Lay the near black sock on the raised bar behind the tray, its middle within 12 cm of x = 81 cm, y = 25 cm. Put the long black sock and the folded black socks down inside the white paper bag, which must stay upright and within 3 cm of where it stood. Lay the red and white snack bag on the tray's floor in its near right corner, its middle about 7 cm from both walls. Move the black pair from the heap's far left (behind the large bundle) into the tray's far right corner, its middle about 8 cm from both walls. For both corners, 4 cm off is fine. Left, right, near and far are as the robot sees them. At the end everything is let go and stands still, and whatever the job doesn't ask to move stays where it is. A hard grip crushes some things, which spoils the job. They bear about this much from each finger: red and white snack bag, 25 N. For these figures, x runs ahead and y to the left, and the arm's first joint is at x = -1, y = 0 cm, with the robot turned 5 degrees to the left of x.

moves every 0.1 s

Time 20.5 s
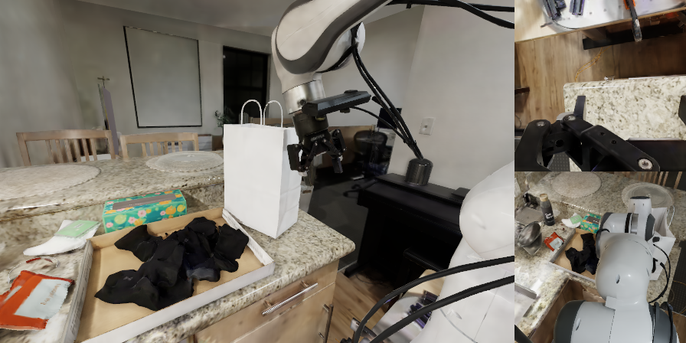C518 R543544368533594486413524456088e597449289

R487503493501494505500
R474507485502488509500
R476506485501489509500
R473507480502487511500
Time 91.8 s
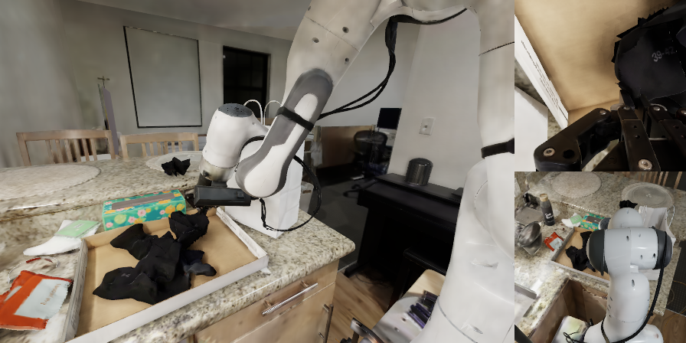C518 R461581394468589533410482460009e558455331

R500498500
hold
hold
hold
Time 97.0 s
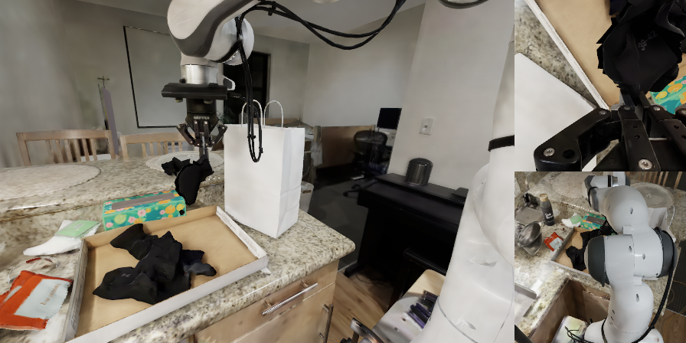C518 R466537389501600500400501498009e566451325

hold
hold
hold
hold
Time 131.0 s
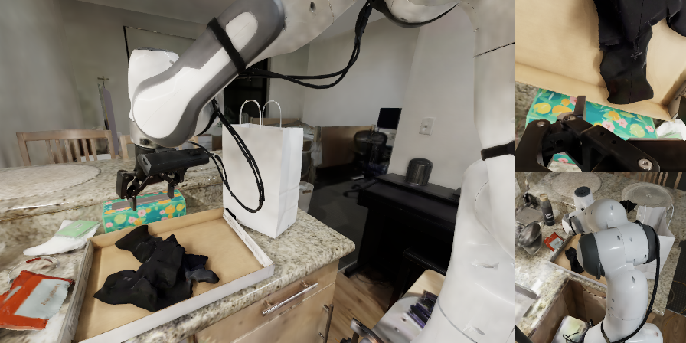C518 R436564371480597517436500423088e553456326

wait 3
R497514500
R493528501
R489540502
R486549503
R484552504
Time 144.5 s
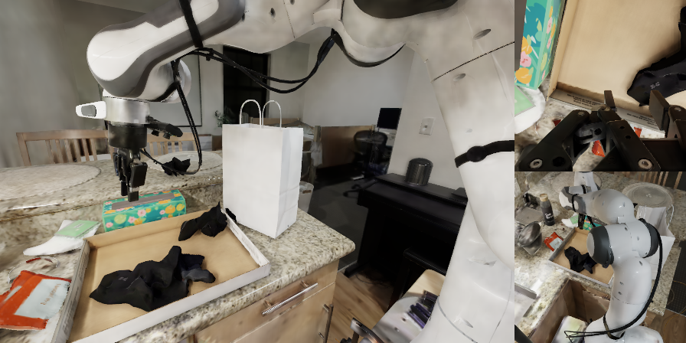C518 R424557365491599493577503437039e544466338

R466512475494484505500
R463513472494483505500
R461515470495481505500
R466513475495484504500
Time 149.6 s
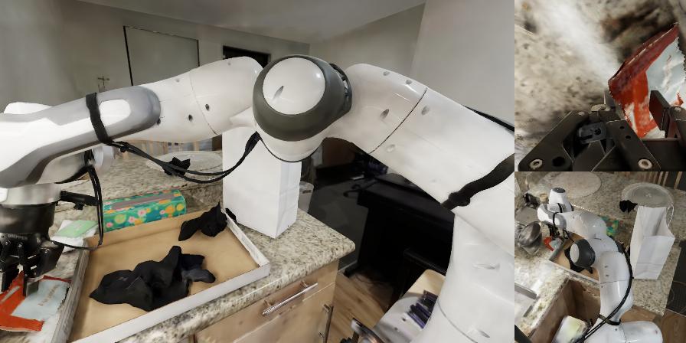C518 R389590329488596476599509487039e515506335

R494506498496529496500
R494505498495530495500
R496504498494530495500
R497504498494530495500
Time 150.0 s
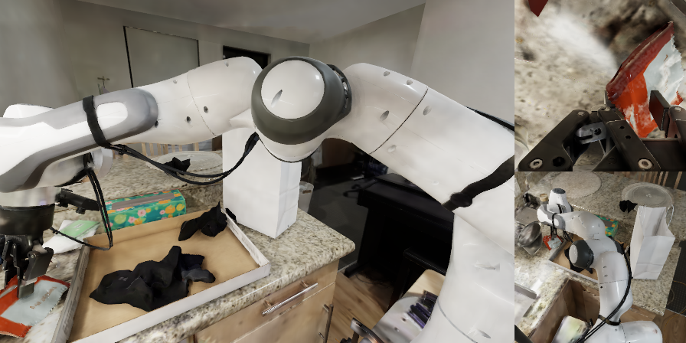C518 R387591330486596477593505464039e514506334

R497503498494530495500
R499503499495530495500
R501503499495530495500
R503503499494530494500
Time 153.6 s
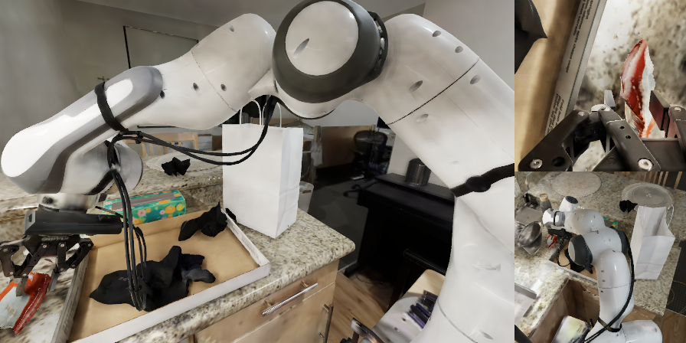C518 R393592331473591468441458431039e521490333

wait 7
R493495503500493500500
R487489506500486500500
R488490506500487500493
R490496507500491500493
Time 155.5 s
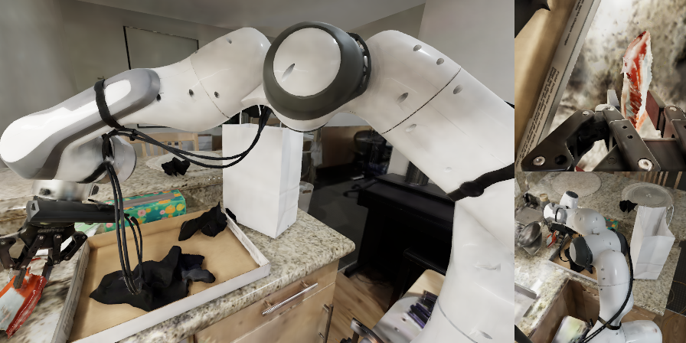C518 R390589333477591465450458424033e519495334

R499504498500498500500
R499507496
R499509495500497500500
R499510497500496500500
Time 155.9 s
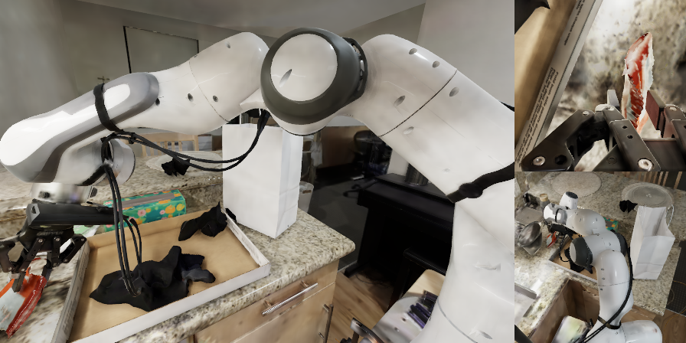C518 R390591332478591464452458423033e518497334

R499510498500494500500
R500510499500494500500
R500509499500490500500
R501509500501487500500
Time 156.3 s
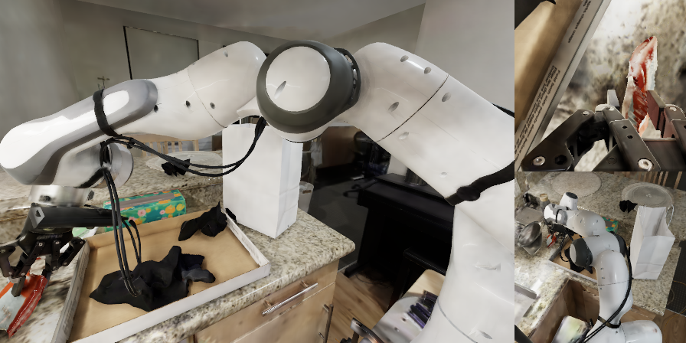C518 R390593332481591463459458419033e517500335

R501507500500482500500
R500506500500479500500
R498506501500484500500
R496506501500491501500
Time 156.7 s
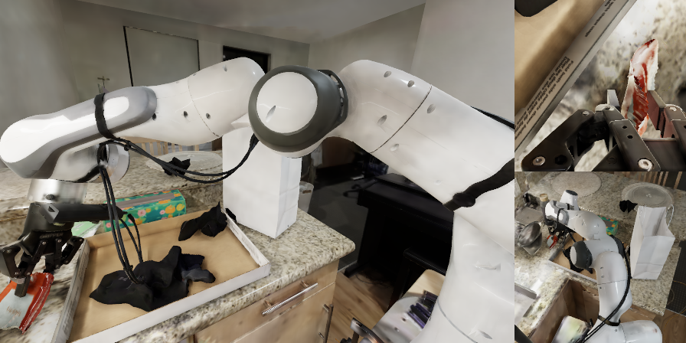C518 R391593332488591459473458413033e515507335

R495506499500496501500
R496505498
R497505497
R498504497
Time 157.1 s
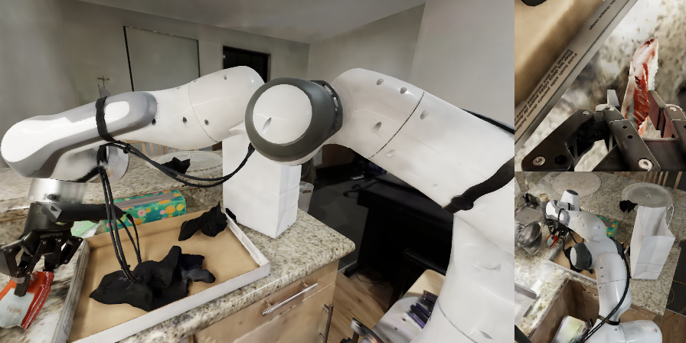C518 R390593332488590458476457413033e514510335

R499504497
R500504498
R500503498
R500502499
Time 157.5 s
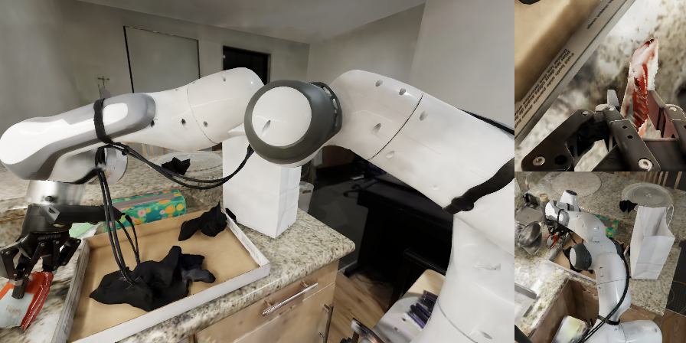C518 R390594332489590459476457413033e514511335

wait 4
R500503501
R500505501
R500507501500499500500
R500508501
R500508501
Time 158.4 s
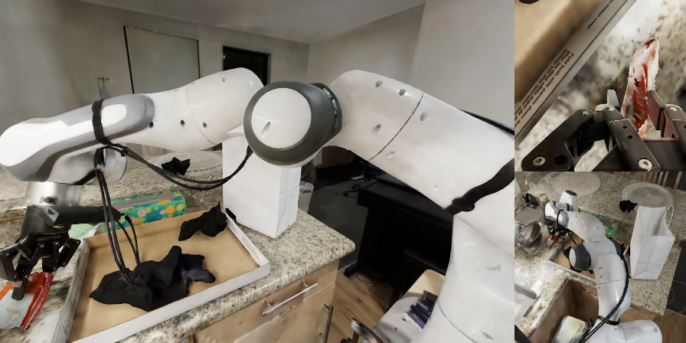C518 R390594331489591459476458412033e513511335

R500507501
R500506501
R500505501
R500505501
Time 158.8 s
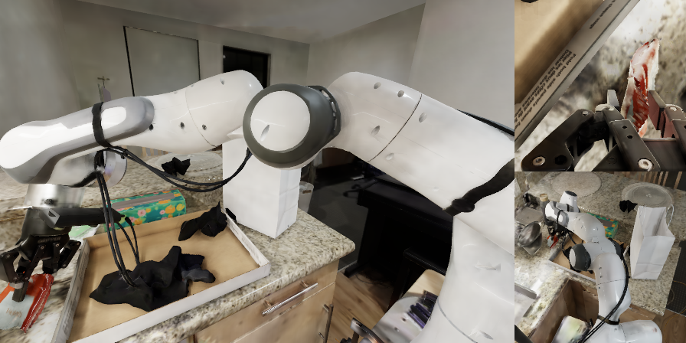C518 R390595331489591459477458412033e513512335

R500503501
R501503501
R501502501
R501502501
R501502501
R502502501
R502502501
R502502501
R502502501
R502502501
R501499502500502500500
R501496503500504500500
R501494503500509500500
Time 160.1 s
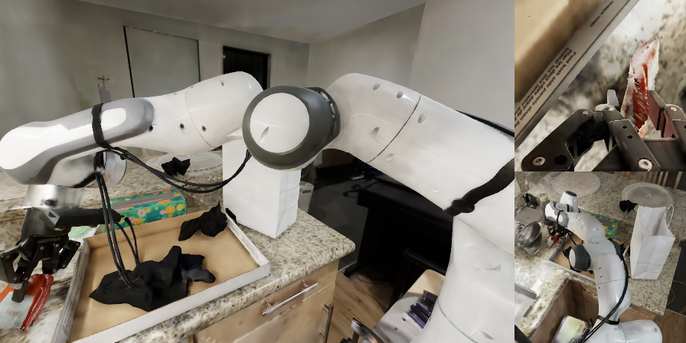C518 R389596332488591459477458412033e513512334

R500493504500514500500
R502493503500520499500
R505492502499523498500
R508492501499525498500
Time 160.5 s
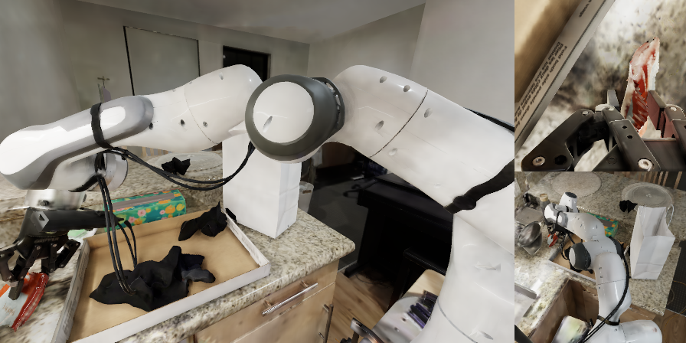C518 R386596333481591463464458417033e514508334

R510491500499526498500
R512494498499518498500
R513497495498510498500
R512499494498505497500
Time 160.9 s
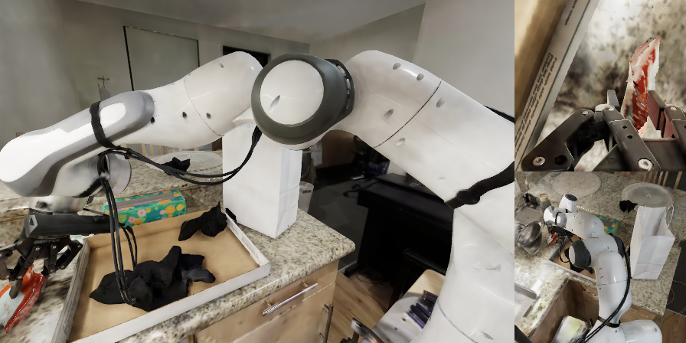C518 R386596333476591466453458422033e515503334

R512499494498503497500
R511498494498503497500
R511498494498503497500
R511498494498503497500
R511498494498503497500
R511498494498503497500
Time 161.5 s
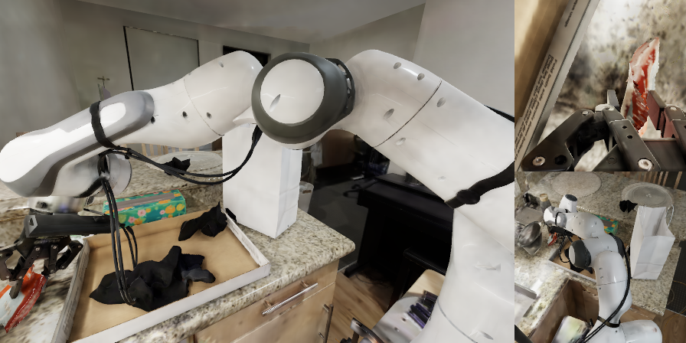C518 R386596333476591466452458423033e516502334

R511498494498503498500
R509499495499502498500
R507499496
R503499498
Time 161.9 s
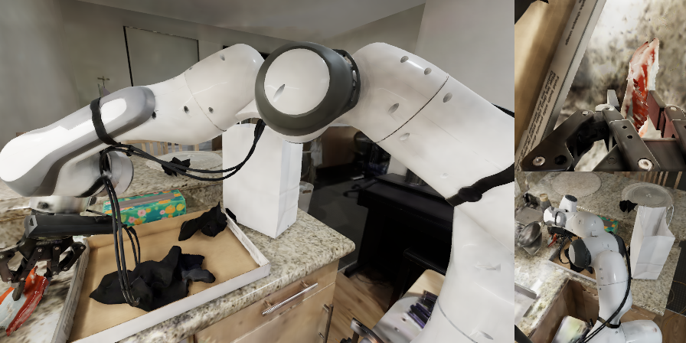C518 R389596332477591466450459424033e516500334

R501498499
R499498500
R498498500
R497498501
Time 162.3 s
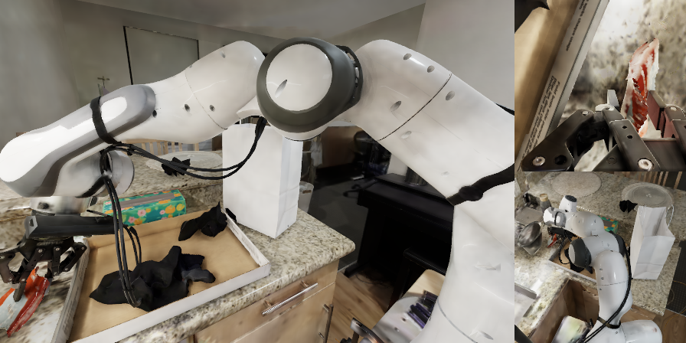C518 R389596332477591466450459424033e517499334

R497498501
R497498501
R497498501
R497498501
R497498501
R497498501
R497498501499500501507
R497499501499500501507
R497499500499500501505
R497499499
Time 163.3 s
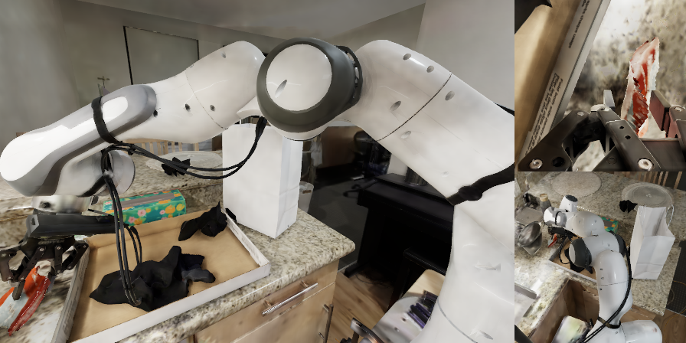C518 R389595333477591466449459424040e517499334

R497499498
R498500497
R498500498
R499501499
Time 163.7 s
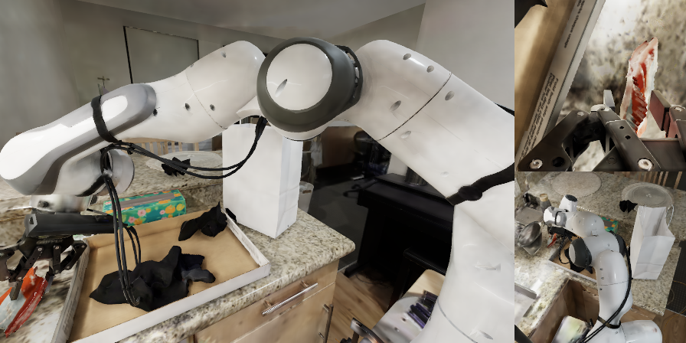C518 R389595332477591465450458425040e517499334

hold
R499502500
R499497504500503500500
R498492508500506500500
R499492507500506500500
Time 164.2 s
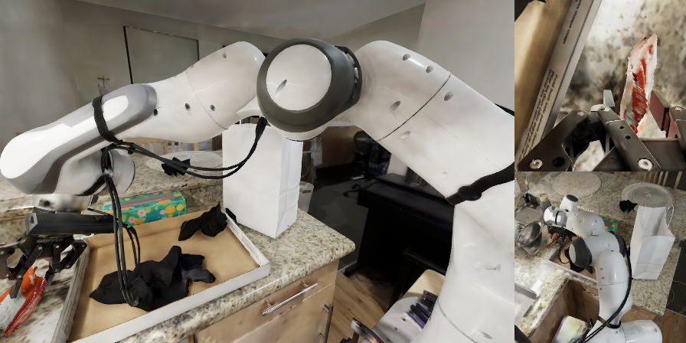C518 R388594333475590465449457426040e517499334

R501494505501505499500
R503495502501503498500
R504496501501503498500
R504496501501503498500
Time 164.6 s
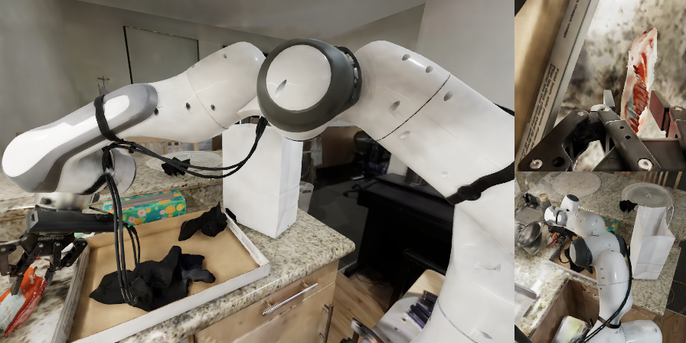C518 R388594334474590465448457427040e517499335

R504496500501503498500
R504496500
R505497500
R505499500
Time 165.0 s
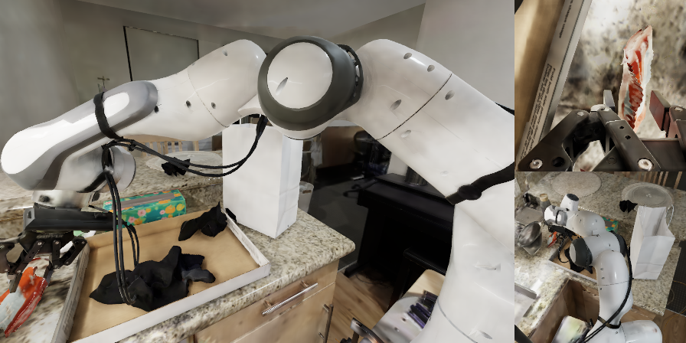C518 R387593334474590466446457428040e517498334

R505501500
R504502500
R503502500
R501501501
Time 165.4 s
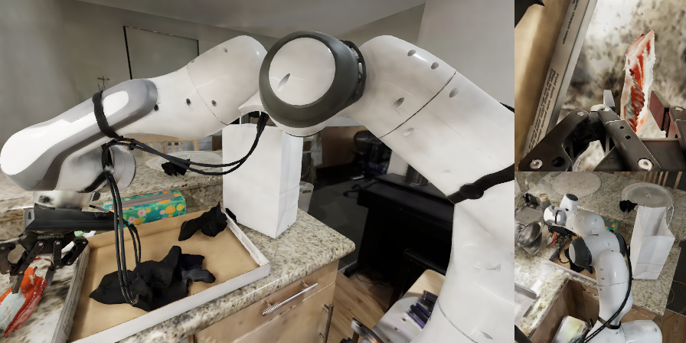C518 R389593334475591466445458428040e518497334

hold
hold
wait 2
R499500500500499500493
R499500500500499500493
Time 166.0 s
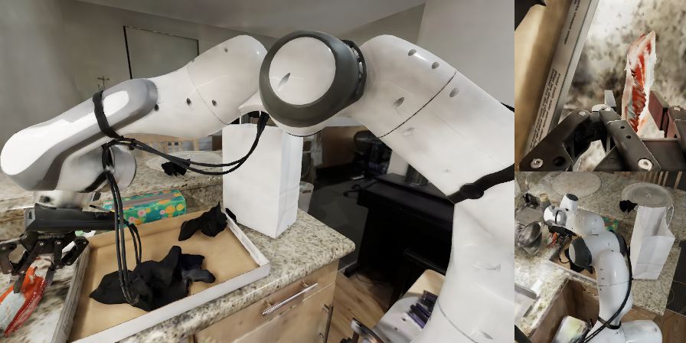C518 R389593334475591467445458428036e518497334

R499500500500499500495
hold
hold
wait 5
R498504497500498500500
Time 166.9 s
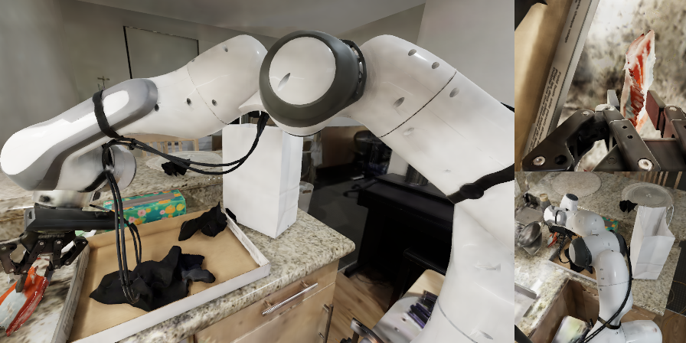C518 R389593334475591467445459427033e518497334

R497508496
R496510495499497500500
R497512495499495501500
R497514497499493501500
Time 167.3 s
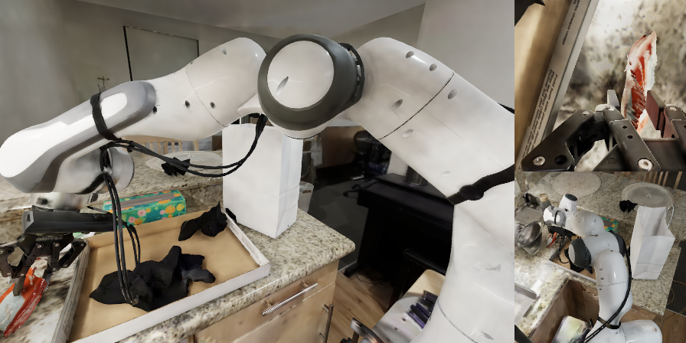C518 R388594333476591466447459426033e517498334

R497514498499493501500
R498514499499489500500
R498514500499485500500
R499513500499480500500
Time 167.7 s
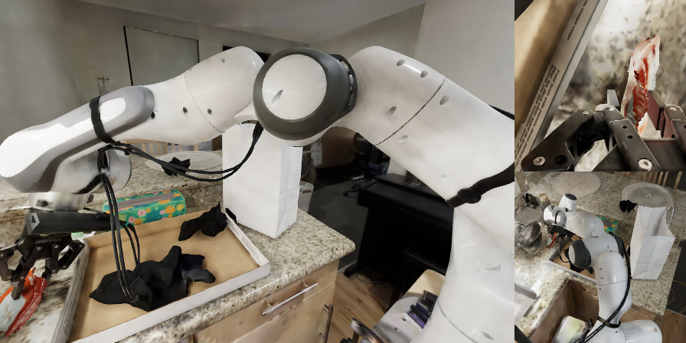C518 R389595332480591464456459420033e516502334

R498512501499478501500
R497512502499483501500
R496512503499490501500
R496512503499495501500
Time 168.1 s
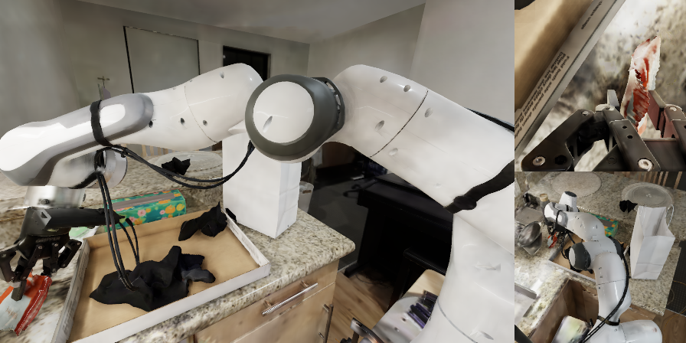C518 R389595332486591461468459415033e514509334

R496511502
R497511502
R498511502
R499511501
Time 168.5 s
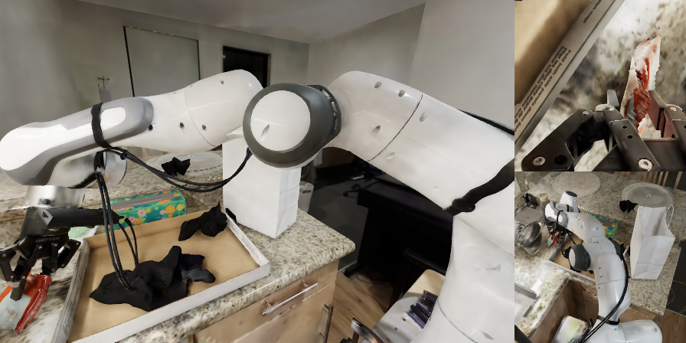C518 R388595332486591460470458414033e513511334

R500510501
R501510501
R501510501
R501510501
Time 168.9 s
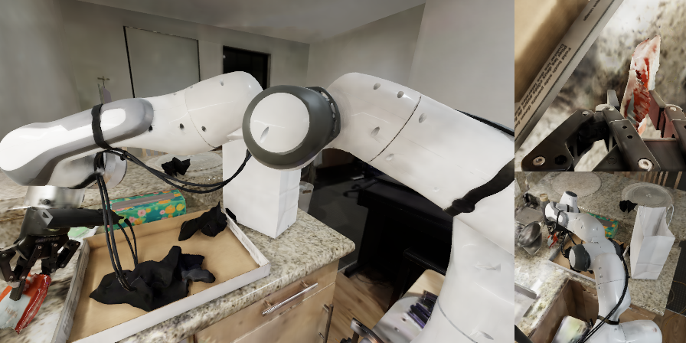C518 R388595332486591460470457414033e513512334

R501510501
R501510501
R502510501
R502510501
R502510501
R502510501
R502500501
R502490501
R508471502
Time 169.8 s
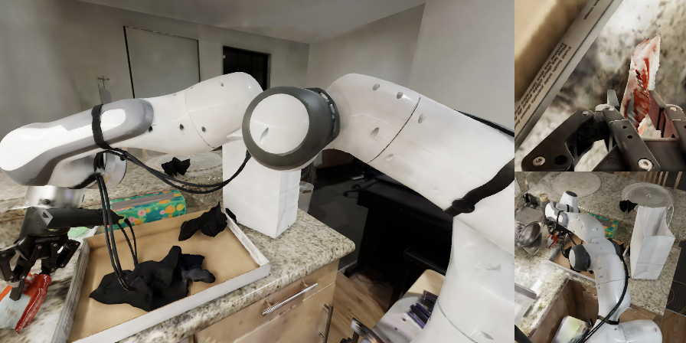C518 R388595332486591460471458414033e513511335

R514452503501499500500
R524433505500498500500
R535421505
R534437503499498498500
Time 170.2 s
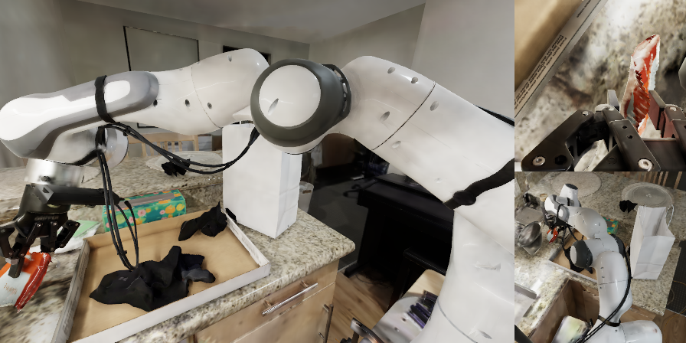C518 R389581335485591461472458413033e516503336

R543447502499493498500
R549457502499488498500
R556467504498483498500
R560473507498479498500
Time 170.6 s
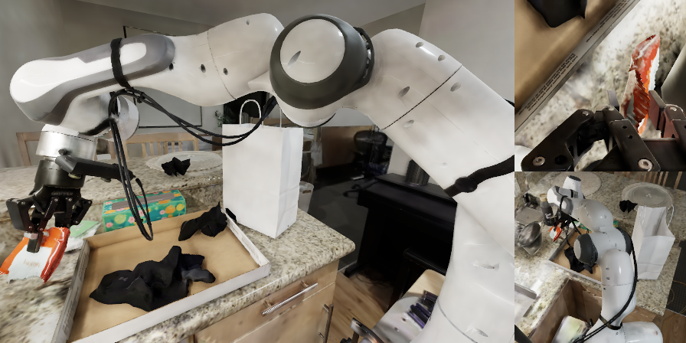C518 R399571338491591460483459410033e522492338

R551479505498483499500
R551482505498482499500
R553484504499480500500
R547485502499482500500
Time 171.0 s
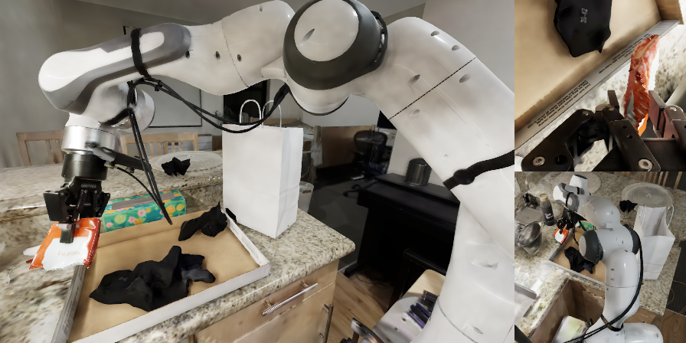C518 R411569342500591458500458409033e526486341

R550484504500481500500
R553483506500479500500
R548484505500483500500
R550484506500482500500
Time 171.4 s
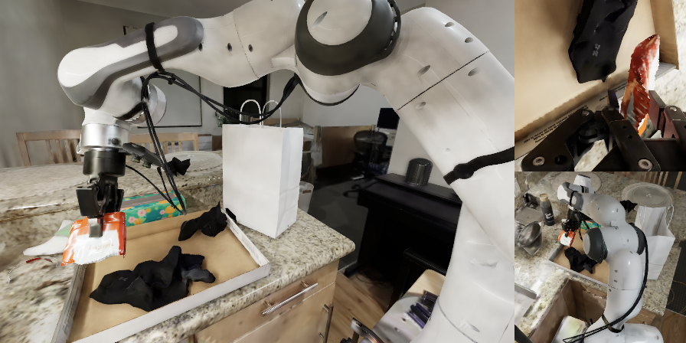C518 R422568345508590458518457411033e531481342

R553485506500480500500
R549486505501482500500
R551487505501482500500
R554489506501481501500
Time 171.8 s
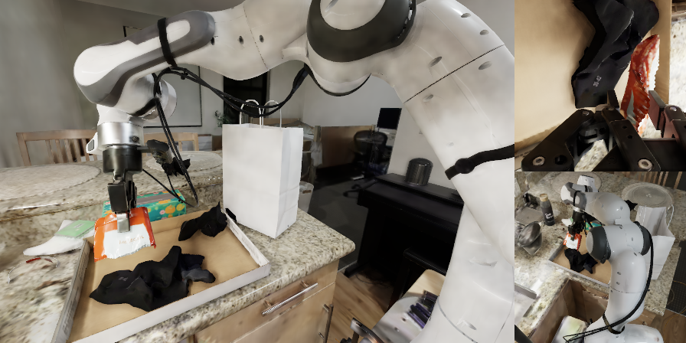C518 R434567349516590461535457416033e535477343

R553490505500482501500
R556490506500482500500
R558491506500482500500
R557492505501482500500
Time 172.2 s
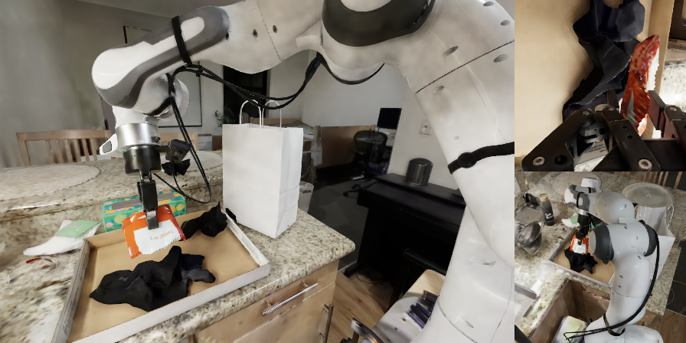C518 R446568352524590464550457425033e540472343

R558492505501482501500
R559492505501481501500
R557492505501482501500
R558494506501481501500
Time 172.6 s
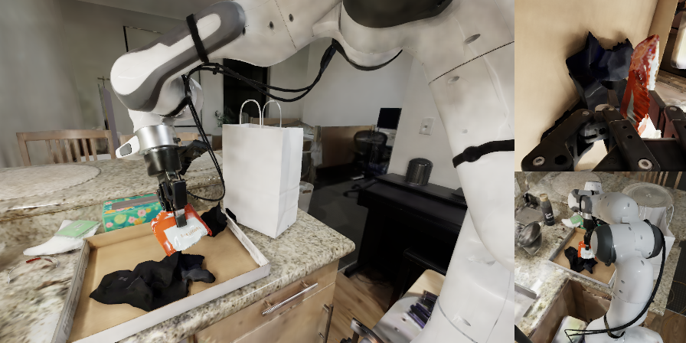C518 R460568356530590469563456436033e546466341

R559496506501480501500
R554497505501482501500
R549508505501484502500
R543518505502485503500
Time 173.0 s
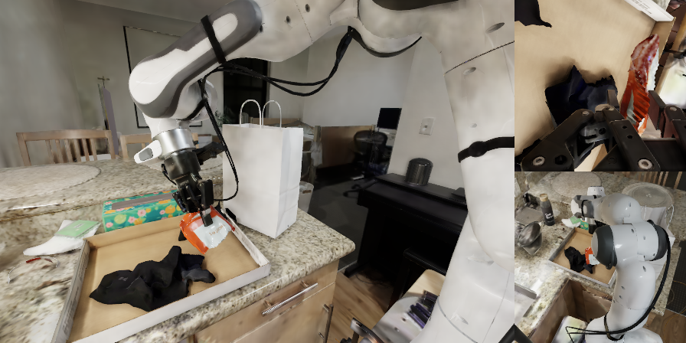C518 R473571359537589474574455450033e550462339

R535520503502488503500
R528527501502490503500
R521530501501492503500
R517531501501493503500
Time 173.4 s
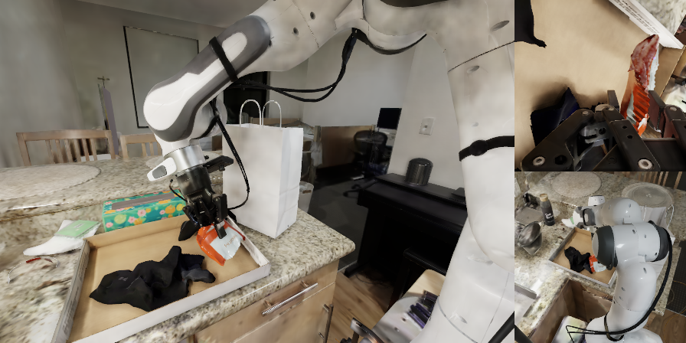C518 R479580360539590479579456458033e552461339

R513529501501494503500
R510526501501496503500
R507521501501498502500
R506516501
